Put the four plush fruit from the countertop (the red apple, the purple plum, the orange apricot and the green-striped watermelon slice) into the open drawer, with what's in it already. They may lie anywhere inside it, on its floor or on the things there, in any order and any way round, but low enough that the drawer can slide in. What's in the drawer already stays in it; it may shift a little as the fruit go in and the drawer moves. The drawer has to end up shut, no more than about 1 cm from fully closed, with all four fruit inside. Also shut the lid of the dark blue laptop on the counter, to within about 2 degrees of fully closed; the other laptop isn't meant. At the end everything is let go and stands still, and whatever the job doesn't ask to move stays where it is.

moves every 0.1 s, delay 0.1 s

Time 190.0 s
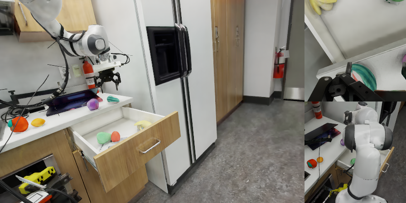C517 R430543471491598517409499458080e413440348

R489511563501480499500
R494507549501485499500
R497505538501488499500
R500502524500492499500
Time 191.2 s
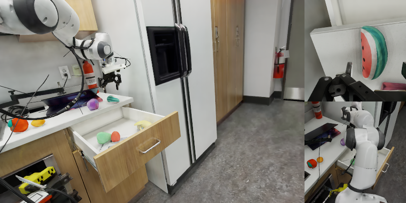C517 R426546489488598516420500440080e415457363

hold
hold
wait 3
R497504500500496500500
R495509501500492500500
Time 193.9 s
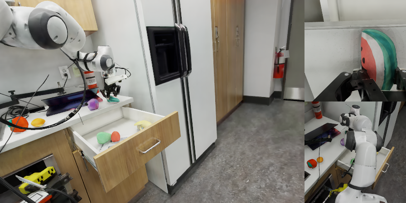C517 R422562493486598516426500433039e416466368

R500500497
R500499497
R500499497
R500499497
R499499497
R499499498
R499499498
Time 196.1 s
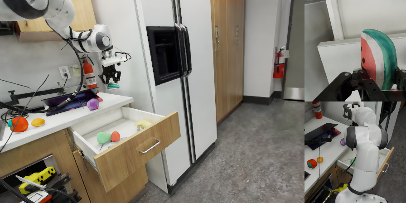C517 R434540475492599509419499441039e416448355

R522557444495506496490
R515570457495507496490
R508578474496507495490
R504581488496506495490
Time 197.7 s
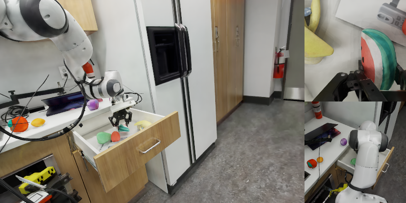C517 R441599453497600498411497454057e421462364

R502503517501498497524
R502503517501498497514
R502503515501498497505
R502502513
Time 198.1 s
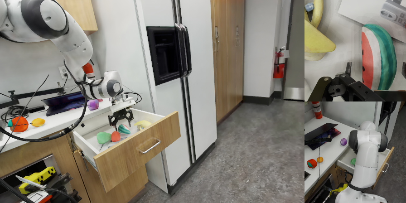C517 R441600455499600499412499453080e421463365

R502500508
R503498504
R502497500
R501497498
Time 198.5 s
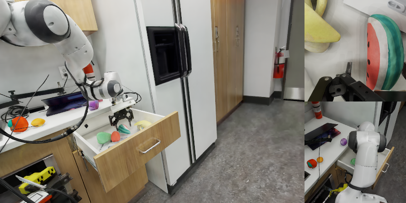C517 R442600458501600500412501452080e420465366

R500498497
R499498496
R499498496
R499498497
R499498497
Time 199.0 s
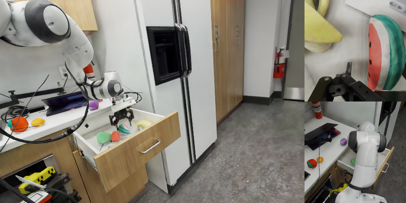C517 R442600458501600500412501452080e420465366

R499498498
R499498498
R499498498
R499498498
R499498499
R499498498
R499498498
R499499498
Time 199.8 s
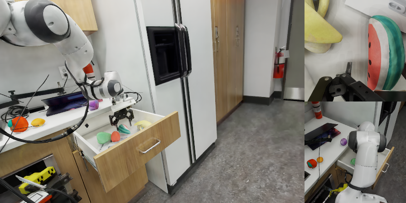C517 R442600458501600499412500452080e420465366

hold
hold
hold
hold
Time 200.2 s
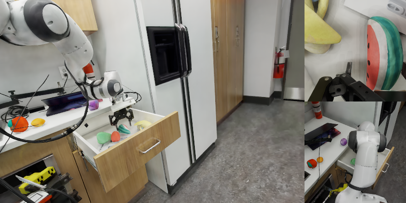C517 R442600457501600499412500452080e420464365

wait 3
R500488501
R500475501
R497455501500499501508
R494439500500498501508
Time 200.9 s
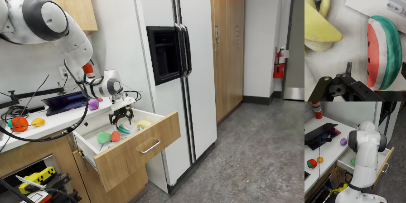C517 R442595458501600500412501452082e420461364

R479430501500492501506
R466427501499487501500
R454429501499481501500
R449431502499477500500
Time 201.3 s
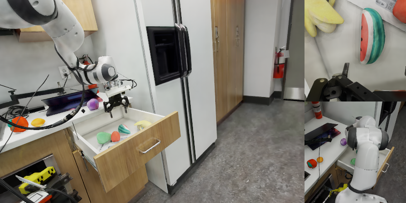C517 R434574460500600500417500445088e416451358

R448434503499473500500
R449436504500471499500
R452444505500474499500
R456450506500479499500
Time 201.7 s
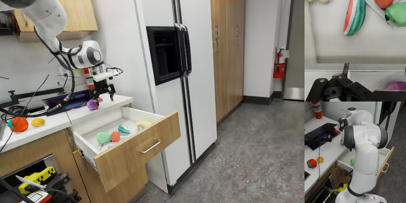C517 R417554462500600500433500426088e411443352

R461463506500485500500
R465471508500488500500
R473484510500491500500
R478493511500492500500
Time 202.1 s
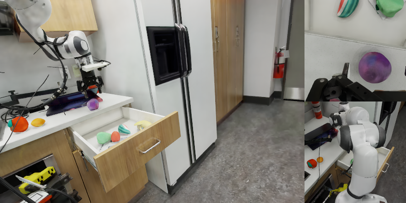C517 R405543462500600500442500418088e406439349

R488498511500494500500
R495501510500496501500
R499501510500497501500
R501501510500497501500
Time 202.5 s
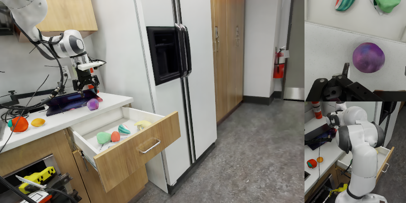C517 R402542462501600500444500417088e405438349

R501501510500497501500
R501501510
R501501510
R500503508
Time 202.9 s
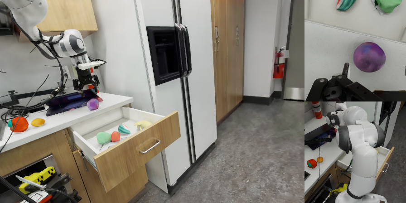C517 R402542463501600500446500416088e405439350

R499503506
R498503503
R498501501
R498499499
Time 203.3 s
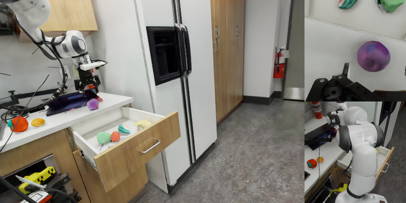C517 R403543465500600500447500415088e406440351

R499498498
R500498498
R500498498
R500498498
R499498498
R499498498
R499498498
R499498498
R499508497
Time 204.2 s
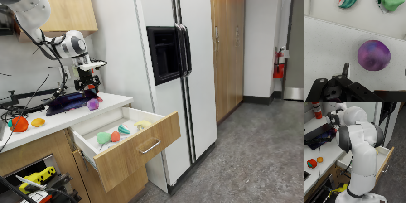C517 R402543465500600500447500416088e405440351

R498519496
R498531496
R498541499
R498545503
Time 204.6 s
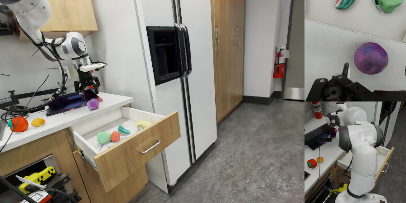C517 R402547463500600498447498415088e406441352

R499545505
R500538506
R500531507503501499500
R501521507503500498500
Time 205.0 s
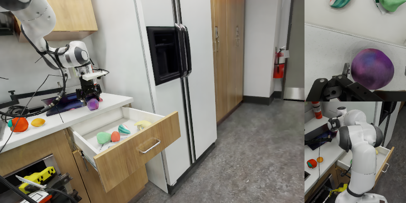C517 R401558463498600497447496416088e406444355

R501513507503500498500
R501509507503500498460
R501507507503500498460
R501507507503500498460
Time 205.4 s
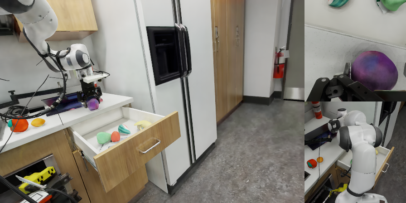C517 R401559463498600497447496416075e406445356

R501507507503500498460
R501507505502501498460
R500506503502501498460
R500505501501501499460
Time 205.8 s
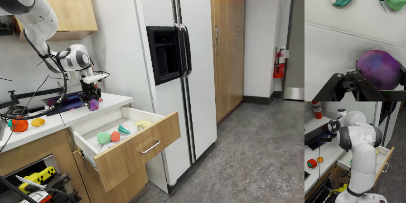C517 R402560464500600499447499415055e406445356

R500505500501500500460
R500504499
R500505499
R500505498
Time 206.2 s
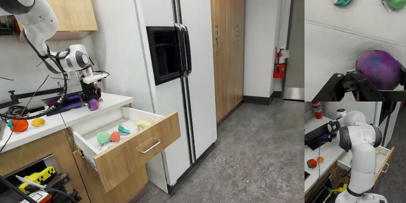C517 R402560465500600500446500416055e406445356

R500505498
R500505498
R500505498
R500504498
R500504498
R500505498
R500504498
R500504498
R500504498
R500504498
R500504498
R500504498
R500504498
R500504498
R502491497
R503477496
R515470488
R526463481
R545470465
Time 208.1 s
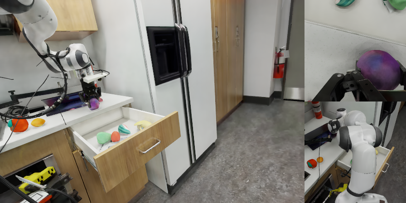C517 R403558465501600501446502416055e407444355

R558480452498498501490
R567493442497498502490
R570502439498498503490
R568513440499498503490
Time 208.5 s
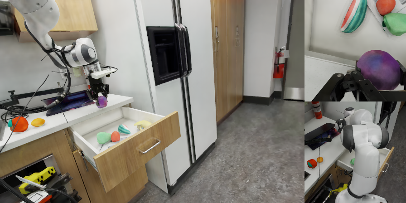C517 R425556453502600499445501416055e412439347

R566520442500497503490
R558531447501497503490
R552540453501497503490
R539551463501498502490
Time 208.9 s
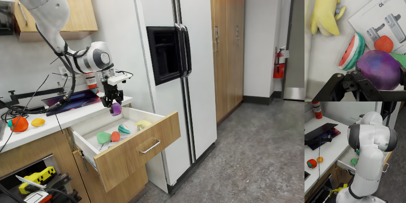C517 R446567437502600499446500416055e418438343

R528559474501498502490
R515561487500497502490
R507560496500497502490
R504549503500497501490
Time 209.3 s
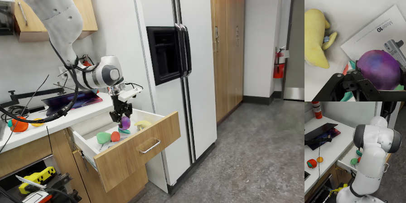C517 R452586429501600499446500416055e424443346

R504539506
R506526509
R507516510
R507506510500499499525
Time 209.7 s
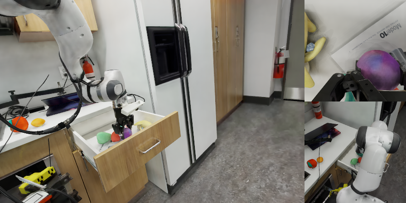C517 R451598428499600500447499415055e428449351

R507503509500499499525
R506503508500500499525
R506502508500500500518
R506499507500500500509
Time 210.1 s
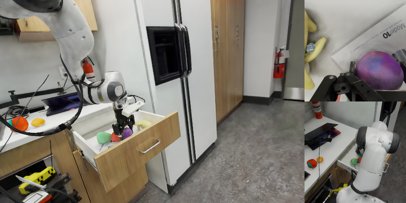C517 R451599428500600500448500415080e428451352

R507497507
R506496506
R504497503
hold
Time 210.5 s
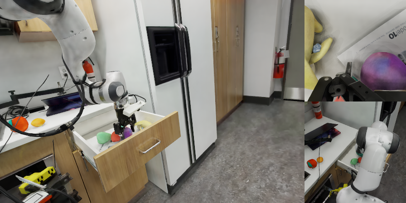C517 R453599431500600501447501415080e429451352

R499500497
R498500497
R498500498
hold
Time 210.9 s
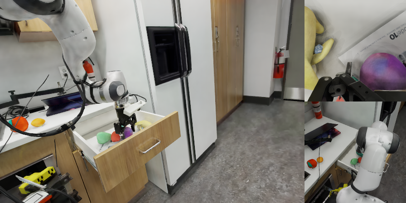C517 R453599430500600500447500415080e429452352

hold
hold
hold
R499486500
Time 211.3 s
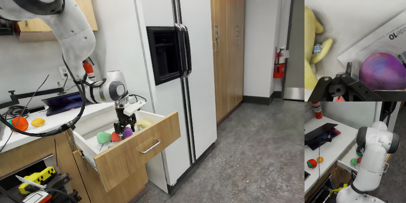C517 R453599430500600500448500415080e428451352

R499472500
R494456499500502500500
R488442497500504500500
R467441494501512501500
R447446488501520502500
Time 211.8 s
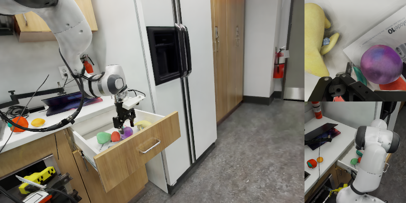C517 R452587433500600500446500416080e424446349

R428453483501528503500
R416458480501533503500
R413459478502535502500
R414459478502537502500
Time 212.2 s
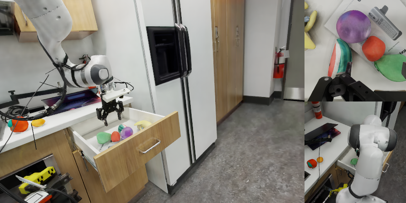C517 R429576433496600502425498434080e415436343

R417459478503538502500
R419459479503538502500
R421461480503538501500
R422463482504538501500
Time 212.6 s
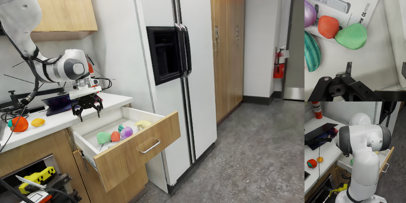C517 R402565430493600504407495464080e403429335

R421465483504537501500
R421466483504536501500
R422468484504536502500
R423469485504535502500
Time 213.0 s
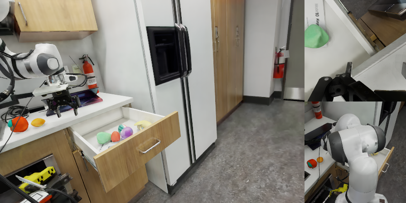C517 R375556428494599508400494497080e394425328

R429472486504534502500
R435475487503532502500
R448480488503528501500
R459483491502524500500
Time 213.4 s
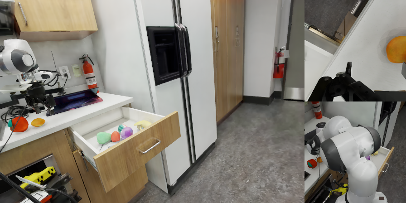C517 R351549425492599512404489527080e388423323

R472487495502519499500
R481489497501515498500
R492493499501510498500
R500495500501507498500
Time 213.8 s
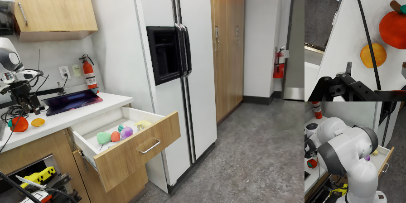C517 R341546424493599514409488541080e386422321

R504497500501504498500
R506498499501503498500
R506498499501503498500
R506498499501503498500
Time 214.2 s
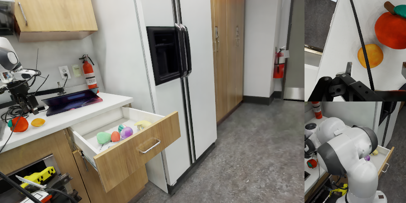C517 R341546424494599514410488542080e386422321

R506498499501502498500
R505498499
R504498498
R503499498
